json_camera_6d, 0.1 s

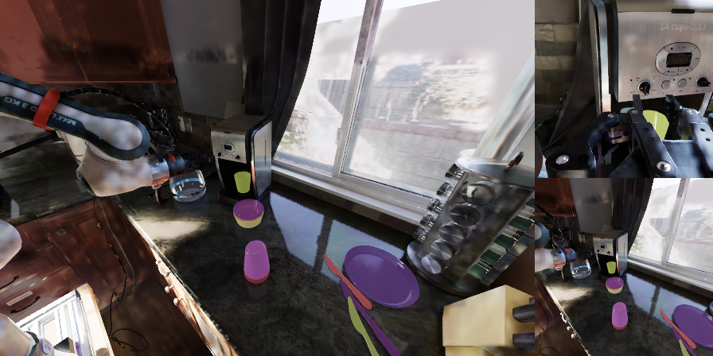R -223 -78 682, 60 -27 76, 80 29 -53, 30. Camera 504, 0 -88 -48
{"arm": {"position": [-0.223, -0.078, 0.682], "rotation": [0.075, -0.919, -0.387, 0.800, 0.287, -0.527], "gripper": 0.030}}

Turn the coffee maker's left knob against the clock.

{"arm": {"position": [-0.209, -0.085, 0.698], "rotation": [0.076, -0.918, -0.389, 0.797, 0.290, -0.529], "gripper": 0.030}}
